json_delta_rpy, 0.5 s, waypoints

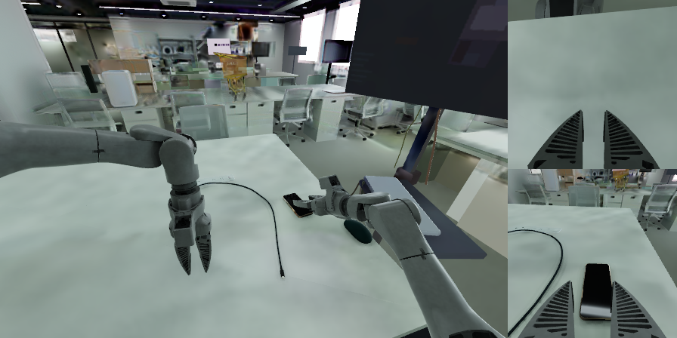R 704 -181 75, 77 34 -54, 40 -92 -1, 68. L 400 180 82, -17 -3 -98, -17 98 0, 37. Base. Camera 44 25 606, 86 0 -50, 0 -100 0

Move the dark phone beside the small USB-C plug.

{"right": {"position": {"x": 27.8, "y": 0.2, "z": -17.7}, "rotation": {"roll": -3.0, "pitch": 6.2, "yaw": -1.3}, "grip": 0.90}, "left": {"position": {"x": 0.0, "y": 0.2, "z": 0.0}}}
